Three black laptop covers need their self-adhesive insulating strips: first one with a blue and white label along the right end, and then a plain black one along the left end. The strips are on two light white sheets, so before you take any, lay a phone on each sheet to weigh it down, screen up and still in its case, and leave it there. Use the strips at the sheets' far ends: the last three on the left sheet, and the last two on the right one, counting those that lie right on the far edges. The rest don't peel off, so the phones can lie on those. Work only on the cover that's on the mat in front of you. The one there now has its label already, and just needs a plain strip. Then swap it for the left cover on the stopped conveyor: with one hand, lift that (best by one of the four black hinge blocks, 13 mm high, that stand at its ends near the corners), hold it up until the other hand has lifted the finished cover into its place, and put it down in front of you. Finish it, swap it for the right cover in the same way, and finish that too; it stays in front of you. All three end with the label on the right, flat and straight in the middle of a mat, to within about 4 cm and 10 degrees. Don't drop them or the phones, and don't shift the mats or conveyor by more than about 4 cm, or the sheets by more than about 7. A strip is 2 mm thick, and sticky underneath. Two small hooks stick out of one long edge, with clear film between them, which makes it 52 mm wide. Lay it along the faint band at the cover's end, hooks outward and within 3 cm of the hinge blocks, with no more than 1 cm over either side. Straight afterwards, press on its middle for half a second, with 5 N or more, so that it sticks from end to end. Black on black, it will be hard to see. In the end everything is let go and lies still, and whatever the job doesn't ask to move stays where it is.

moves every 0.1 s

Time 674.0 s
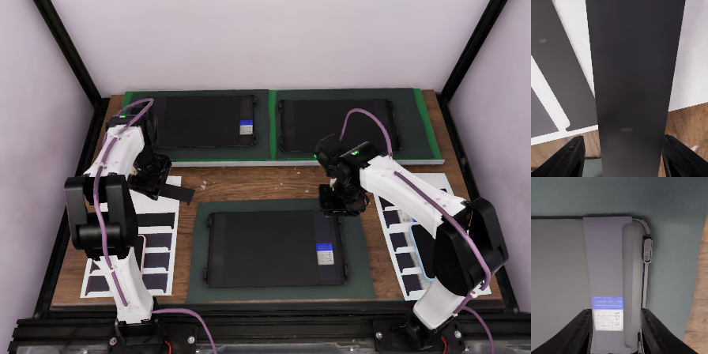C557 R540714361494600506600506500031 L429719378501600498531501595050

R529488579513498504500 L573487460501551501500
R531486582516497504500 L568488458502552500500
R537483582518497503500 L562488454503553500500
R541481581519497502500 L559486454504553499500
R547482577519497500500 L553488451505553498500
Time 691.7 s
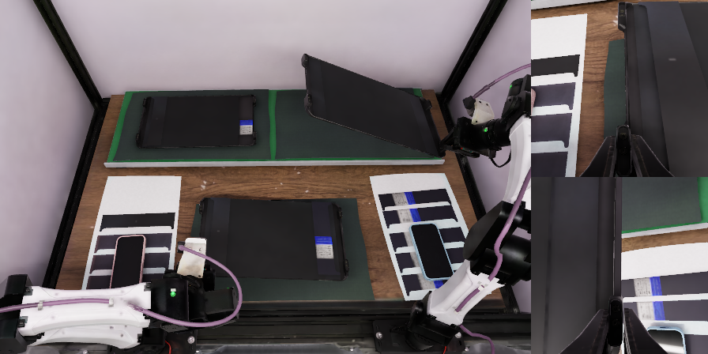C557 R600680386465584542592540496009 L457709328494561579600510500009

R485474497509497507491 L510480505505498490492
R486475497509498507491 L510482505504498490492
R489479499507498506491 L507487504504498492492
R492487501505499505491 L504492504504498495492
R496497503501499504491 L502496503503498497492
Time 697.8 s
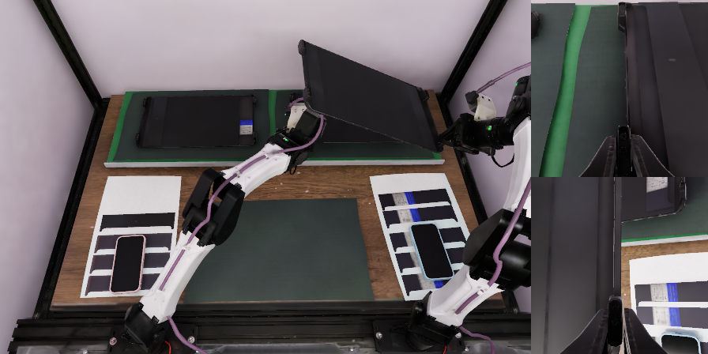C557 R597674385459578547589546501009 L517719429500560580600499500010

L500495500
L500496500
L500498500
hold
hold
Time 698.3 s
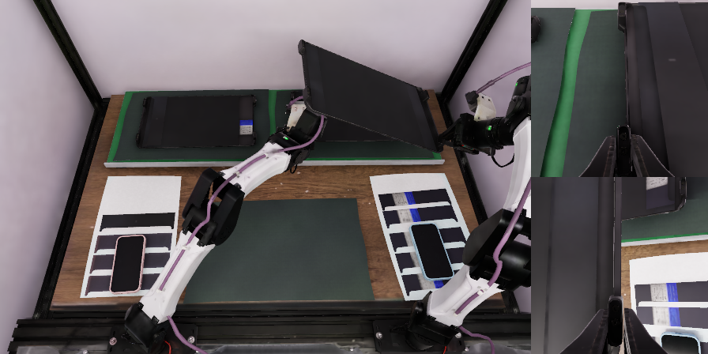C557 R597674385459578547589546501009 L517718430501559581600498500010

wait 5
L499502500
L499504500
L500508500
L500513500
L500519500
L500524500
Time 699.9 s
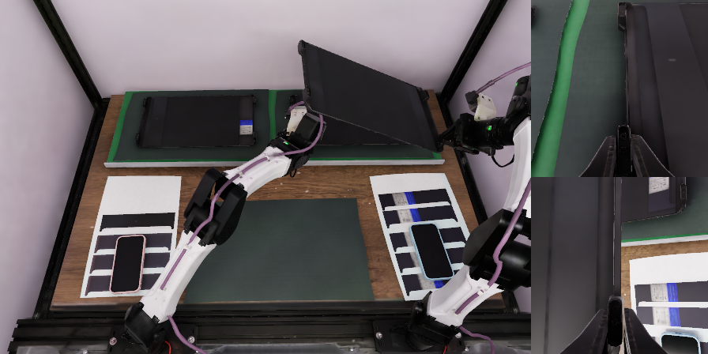C557 R597674385459578547589546501009 L517723430500559581600499501010

L498516498
L499514498
L498515498
L498516497499500500517
L497516497499500501517
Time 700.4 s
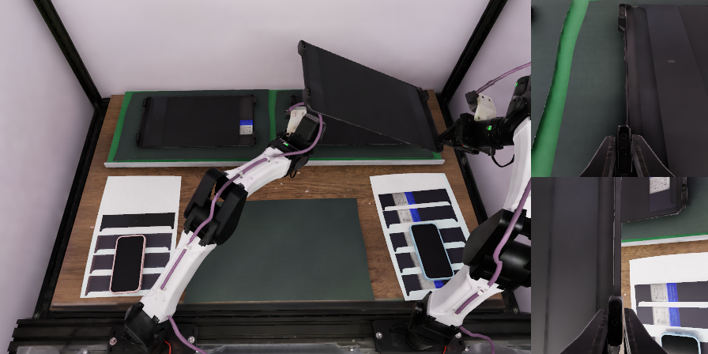C557 R597674385459578547589546501009 L518723431501557582600496501017

L497514497498500501515
L495516494496501504500
L495515494495501505500
L496513494495501505500
L497502495496501504500
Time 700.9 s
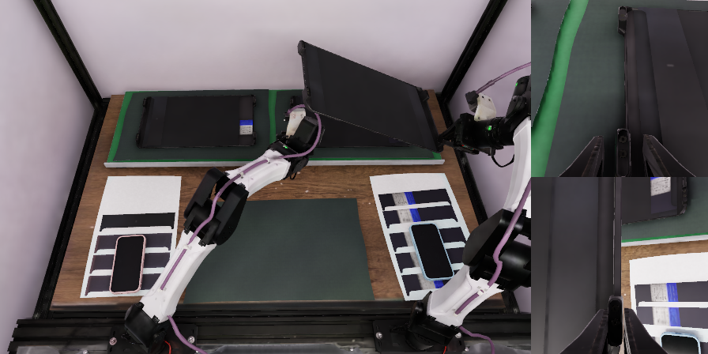C557 R597674385459578547589546501009 L517725430501557582600495502025

L497493496497501504500
L498475497498501503500
L499455499
L496439501499500500500
L491426503500499499500
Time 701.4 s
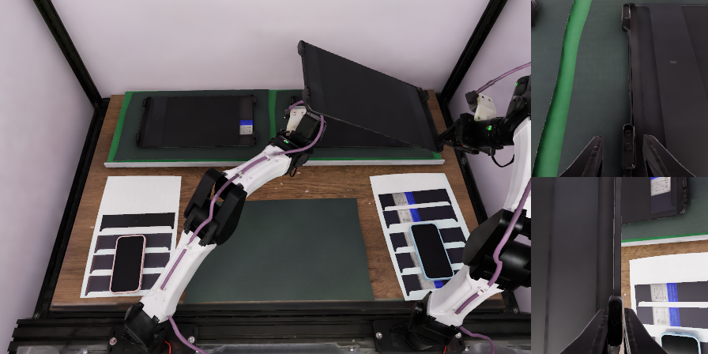C557 R597674385459578547589546501009 L517721430499560580600499502025

L471433503497495496500
L449446502493490494500
L422462500488484491540
L408471499486480488540
R497502496500500499491 L402481489484478486532
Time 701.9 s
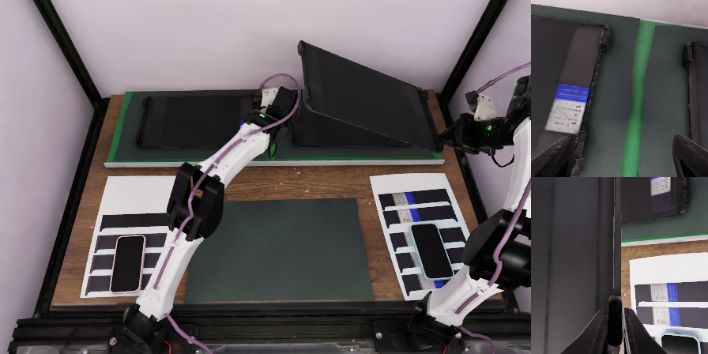C557 R597674385459578547589546501009 L494710433489568572598495520065

R493505492500500498491 L403491479483477484508
R482513479500500495491 L409497468482476483505
R473524468500501493491 L414498461483475482500
R461534458499501490491 L418497453483473481500
R457536455501501487491 L420497446484471480500
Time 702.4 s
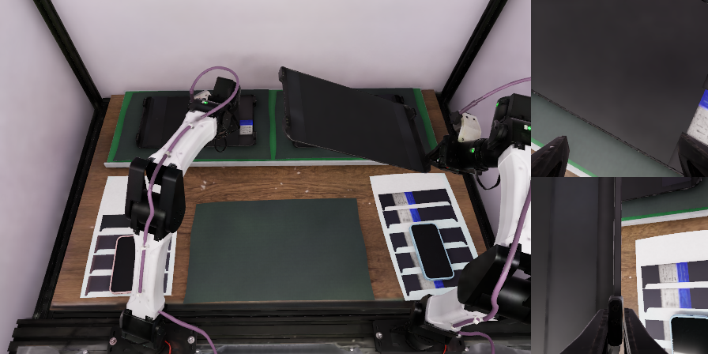C557 R586679372463581546591540503009 L456712423479584550583488554071

R457539455502502485491 L425496438484469480500
R458542455502504485491 L430498433484467479500
R462543459501506485491 L437499425484466479500
R466543463501508485491 L443501419484464478500
R472539470501510486491 L451503411483462478500
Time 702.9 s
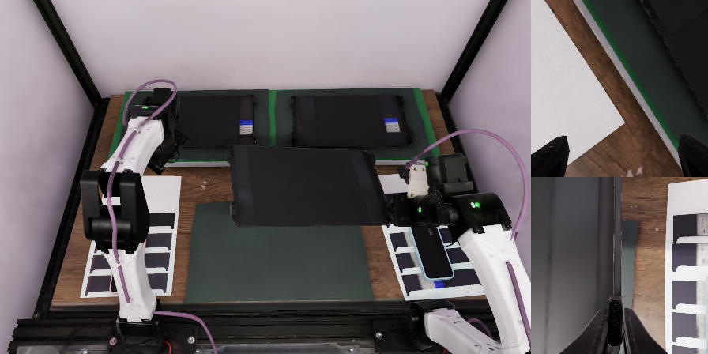C557 R564692347472585544596524513009 L425714398481595524548488587071

R477536476502513486491 L458502408484461478500
R481532481503515487491 L470506411485462479500
R482530483504516488491 L480509415485464480500
R483530485506516489491 L492513434488472483500
R484531485507516489491 L500516452491480486500
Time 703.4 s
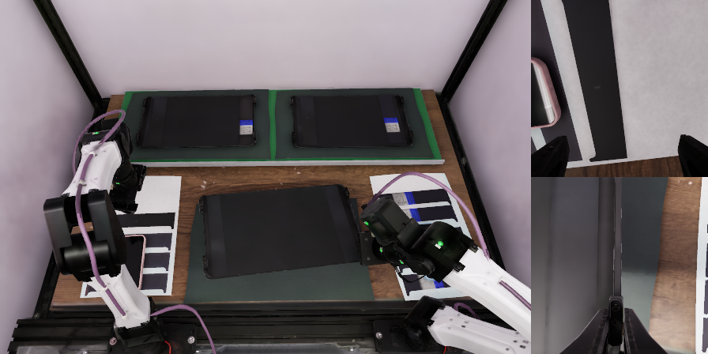C557 R550703332482589542598512515009 L411719370493600502504498600071

R489538490507516489491 L506512471495488490500
R493542496507516490491 L508507484497494493500
R501546505508515492491 L507499494500496495500
R502546513511513496491 L505495497501498496500
R501537518512511499491 L505495495501498496500
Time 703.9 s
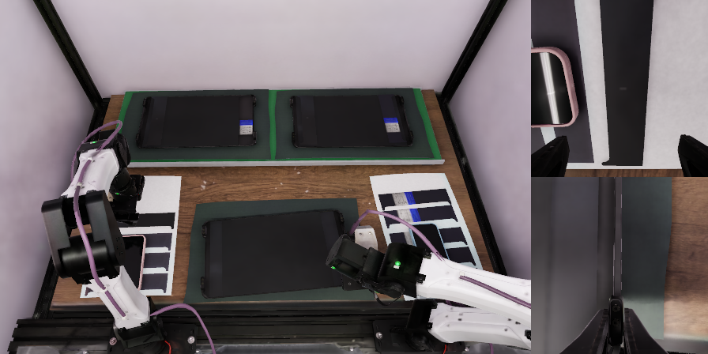C557 R548719324495592539600502508009 L411723365497600499497501600071

R499529519512508500491 L505495494500499496500
R497515519512506500491 L505495494500499496500
R497507519512505500491 L505495494499499496500
R500503517512504499491 L504495494500499497500
R503503516511504497491 L503496495
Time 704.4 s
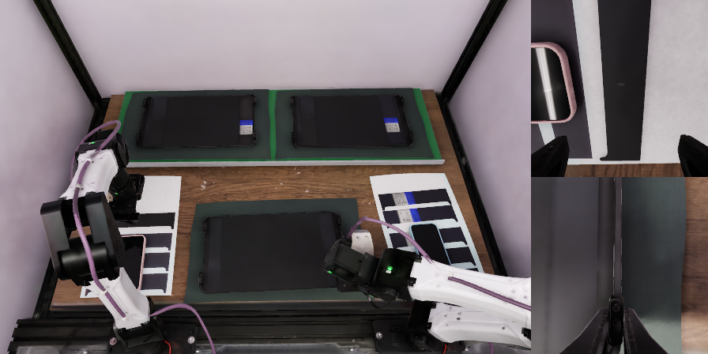C557 R546724325493591541600505505009 L412722366500600501496499600071

R506504514510504496491 L502498495
R507504514510504495491 L502500496
R507503513509504496491 L501502497
R506500511508503496491 L500502498
R504497510507502498491
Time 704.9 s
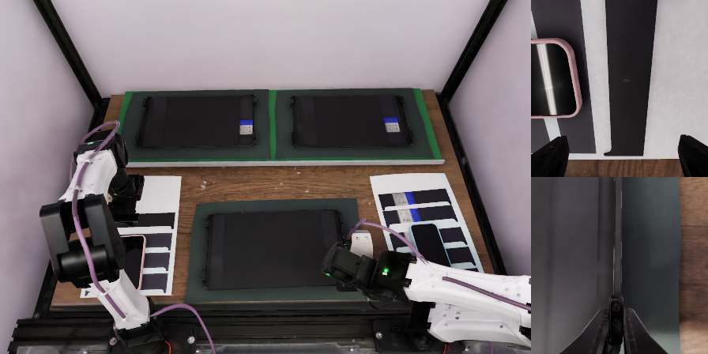C557 R547726327496589546600503503009 L413721364500600500496500600071

R503496508505502499491
R502497505503501499491
R502499502
R502500500
hold
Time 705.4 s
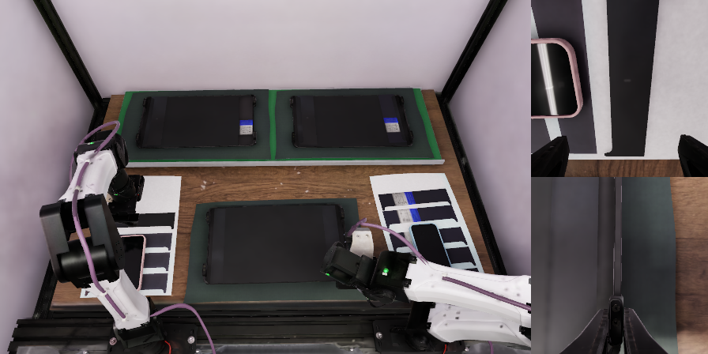C557 R547725329497587549600502502009 L413721364500600500496500600071

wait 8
R501502499
R501504499
R501508499
R501512499
R499515500
R496516501
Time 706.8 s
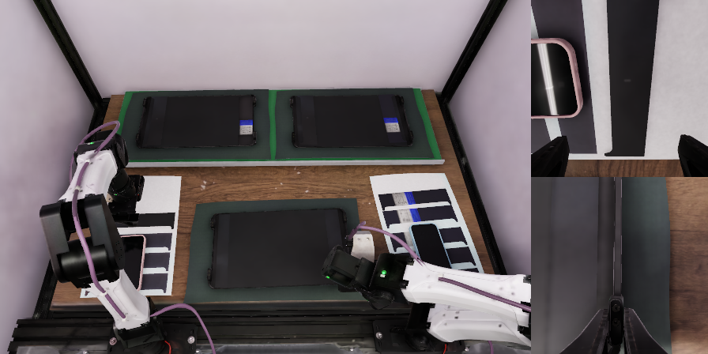C557 R549729328500588548600499502009 L413721364500600500496500600071

R493515502501500503491
R494514502501500503491
R496512501
R498510500
R499507500
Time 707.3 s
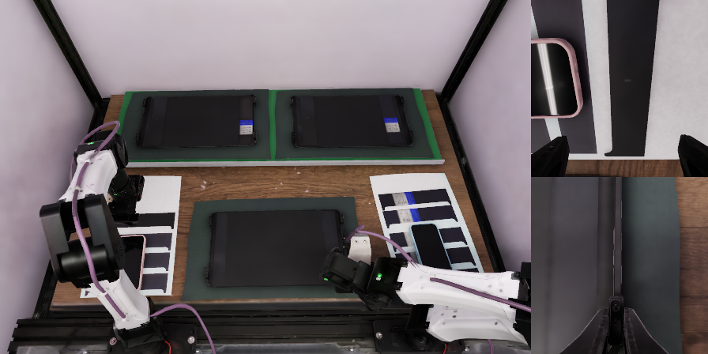C557 R548733329497587549600502501009 L413721364500600500496500600071

R500505499
R501504499
R502503499
R502503499500499499517
R502503499500499499517
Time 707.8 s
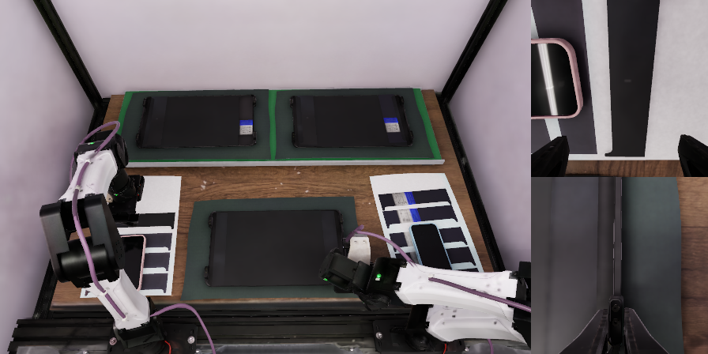C557 R547733329497587550600503501017 L413721364501600499496501600071

R502503499500499499515
R503503498
R504503498499499497500
R504502498
R503496498
R503492498
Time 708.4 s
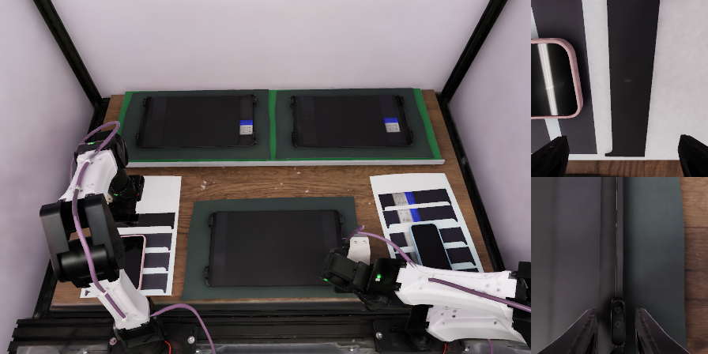C557 R547733329497587550600503501025 L413721364501600499496501600071

R503478499
R501465500
R499455508498505501500
R501454514496510501500
R510468526491521500540
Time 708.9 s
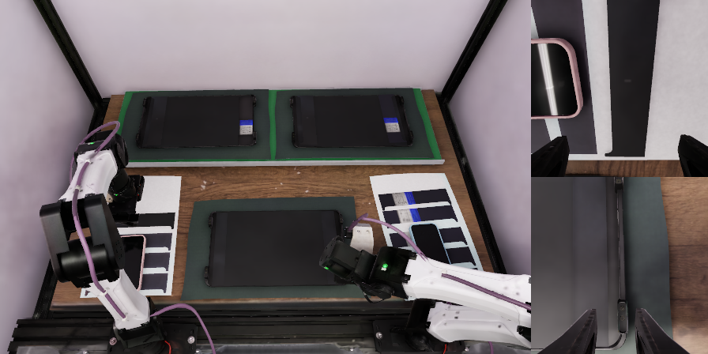C557 R547721333499586550600504495032 L413721364501600499496501600071

R516480535486529501540
R522491543482536504532
R523493547481539508508
R528492550483541512505
R531492552484542514500
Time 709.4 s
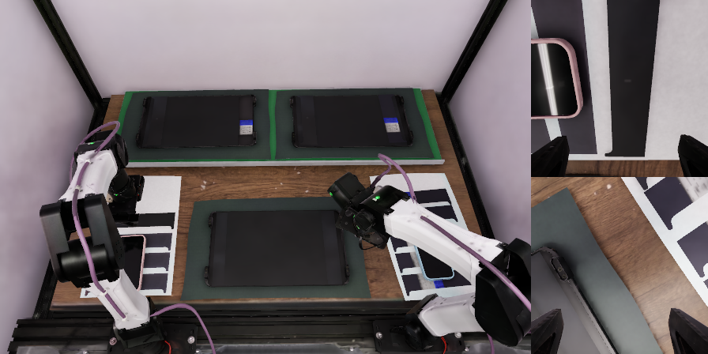C557 R558718354518594530584502446071 L413721364501600499496501600071

R539493549485542516500
R544493547486541517500
R551493540487540517500
R554492536489539518500
R554495528490536518500
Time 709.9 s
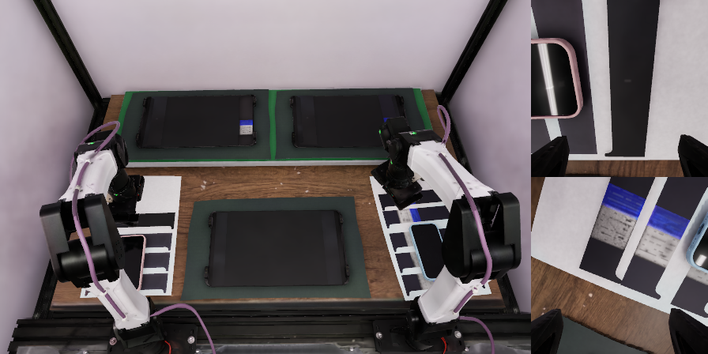C557 R581717375514599510542503409071 L413721364501600499496501600071

R553496522491534517500
R540503513493527515500
R527508507494520513500
R509510501496512511500
R498508500498506509500
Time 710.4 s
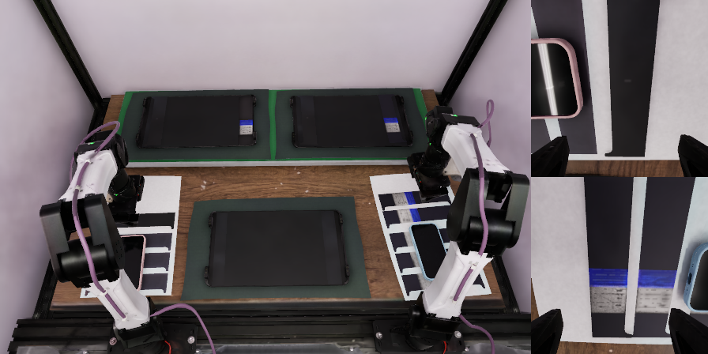C557 R599721380505600499512499401071 L413721364501600499496501600071

R493502502500503507500
R493498502501502506500
R493498501500502505500
R494498501500502505500
R494498501500501505500
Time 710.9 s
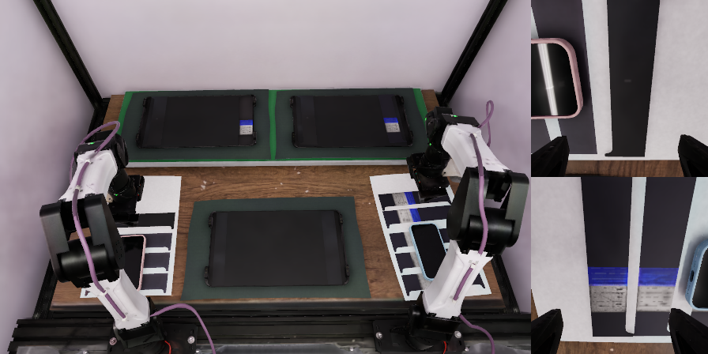C557 R598722380503600499511499401071 L413721364501600499496501600071

R495498500500501505500
R495498500500501504500
R496498501
R498498501
R499498501
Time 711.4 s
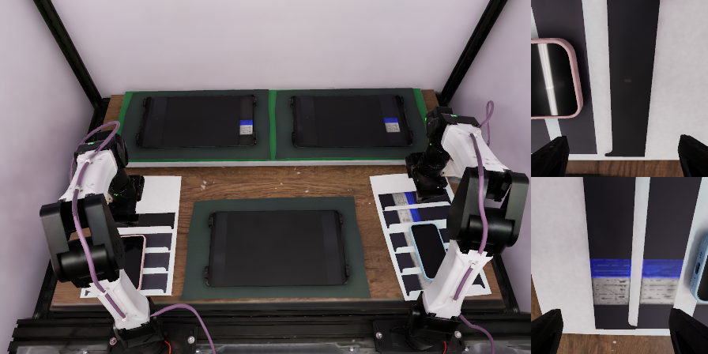C557 R596722381499600500510500401071 L413721364501600499496501600071

R500498501
hold
hold
hold
hold
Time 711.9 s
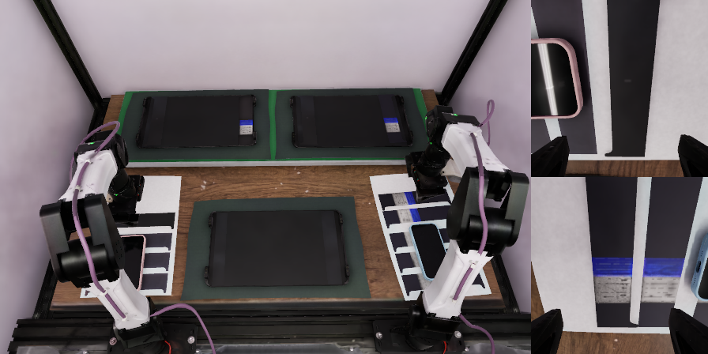C557 R596721381499600500510500401071 L413721364501600499496501600071

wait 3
R502504500
R503508500
R505517500
R507526500500499500500
R508535499
R508540498
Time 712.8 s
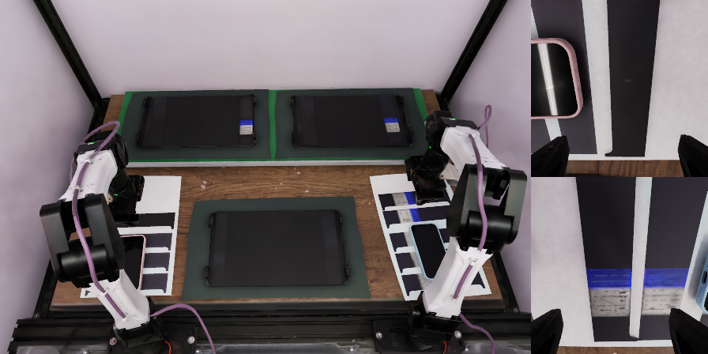C557 R597727380499600498509498400071 L413721364501600499496501600071

R506536500
R504529502502497499500
R503521503502497499500
R502516501502497499500
R502513499501497500500
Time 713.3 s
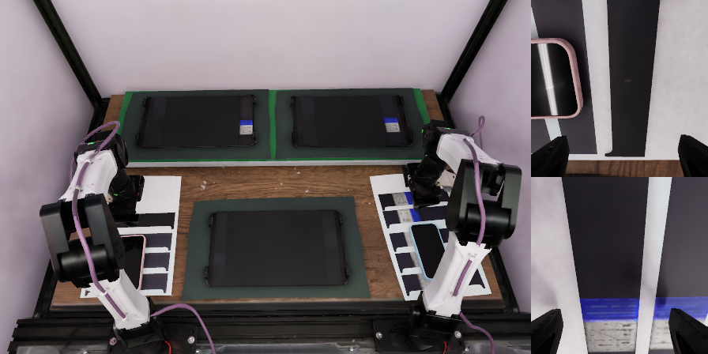C557 R598735381499600499509499400071 L413721364501600499496501600071

R501512497
R501510497
R501509496
R501508495
R501508495
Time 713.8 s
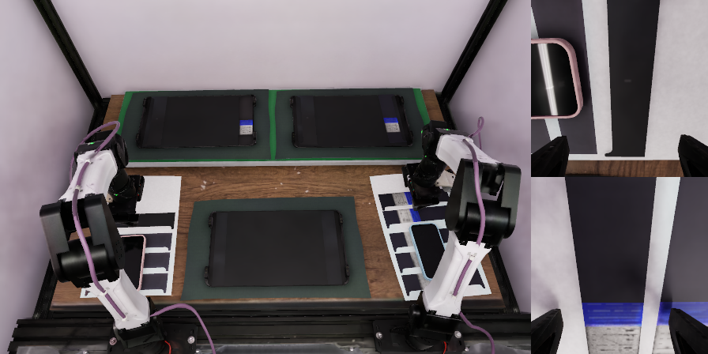C557 R598736382499600499510499400071 L413721364501600499496501600071

R501508495
R501506496
R501504498
R501504498
R500504498
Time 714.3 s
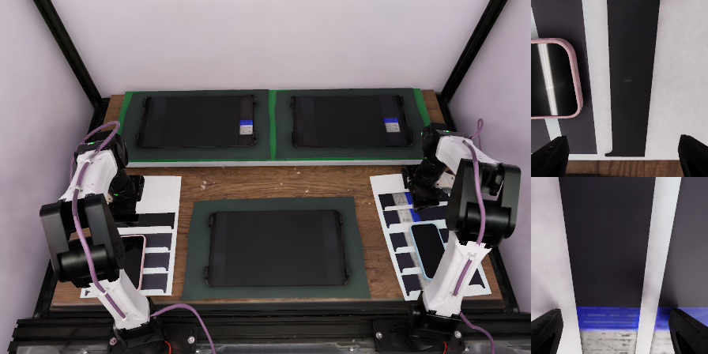C557 R598737381499600499512499401071 L413721364501600499496501600071

R500504498500500500478
R500504498500500500478
R500504496499500500485
R500502496
R500502496
R500503496
R500503496499500500493
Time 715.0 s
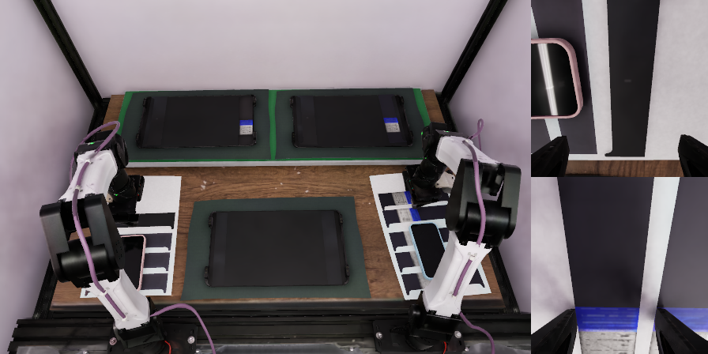C557 R598737381499600500512500401052 L413721364501600499496501600071

R500502496499500500493
R500503496499500500493
R500503496
R500502496
R500499496
R500495496
R500484496
R500473496
R500458498
R500444498
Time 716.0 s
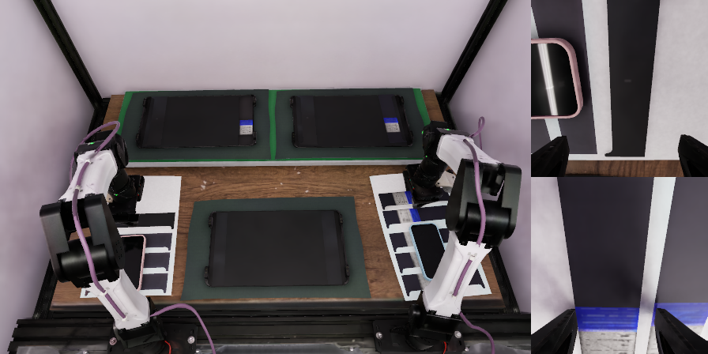C557 R598734381498600498512498401051 L413721364501600499496501600071

R490438498502495499490
R480438496503490499490
R458450489502478499504
R439462486501468499500
R424473479501459499490
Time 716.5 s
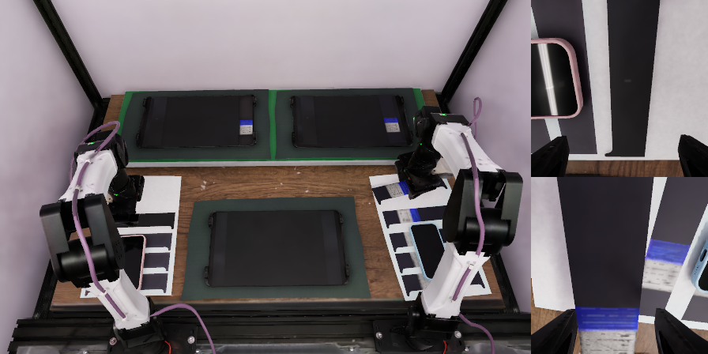C557 R587720380499600499532499405051 L413721364501600499496501600071

R420481472501455499490
R424486462500452499504
R427487458501451499500
R432487453502450500500
R436487448502449500490
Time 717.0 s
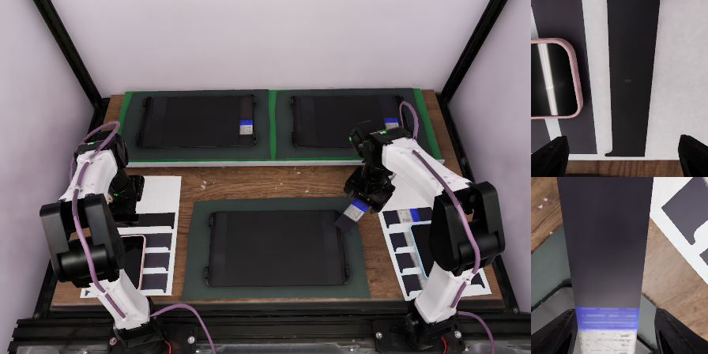C557 R556719365500600496581498442051 L413721364501600499496501600071

R443488446503449501490
R448489446503450501504
R461496454503458501500
R470501463503466502500
R484505480503480502490
